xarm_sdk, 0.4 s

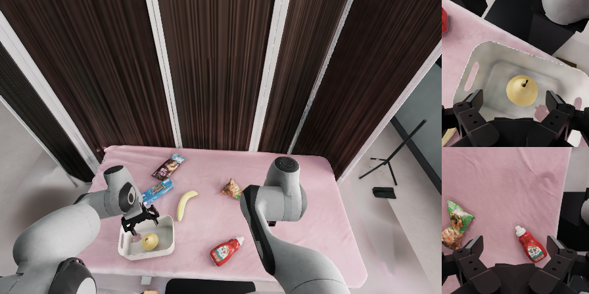R 329 -254 302, 1 1 -100, -100 0 -1, 85. L 308 250 169, -29 -19 -94, -47 88 -4, 85. Camera -64 -67 1155, 65 0 -76, 1 -100 1
right.set_servo_cartesian([329.0, -254.2, 301.8, -179.4, 0.6, -90.1])
right.set_gripper_position(850)
left.set_servo_cartesian([308.2, 250.3, 168.9, -177.7, -20.5, -152.9])
left.set_gripper_position(850)

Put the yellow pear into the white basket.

left.set_servo_cartesian([294.4, 257.6, 174.6, -179.7, -20.8, -151.1])
